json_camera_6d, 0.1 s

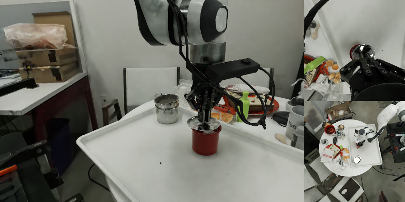R 152 50 584, 5 93 37, -90 21 -39, 12. Camera 403, -6 -92 -39
{"arm": {"position": [0.152, 0.050, 0.584], "rotation": [0.443, 0.314, -0.840, -0.895, 0.208, -0.395], "gripper": 0.012}}

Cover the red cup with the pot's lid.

{"arm": {"position": [0.161, 0.058, 0.597], "rotation": [0.460, 0.325, -0.826, -0.886, 0.221, -0.407], "gripper": 0.000}}
